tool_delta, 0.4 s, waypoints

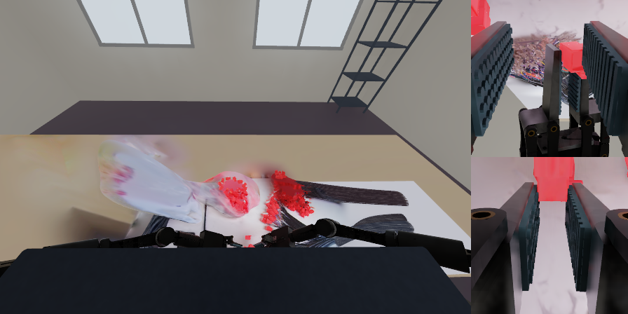R 114 836 196, -62 79 -1, 21 18 96, 14. L 30 811 180, 76 65 1, -1 0 100, 36. Base. Camera 893, 1 72 70, 100 -2 0

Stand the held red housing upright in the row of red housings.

R509493499502509480496 L494507495500491502502 B500500500
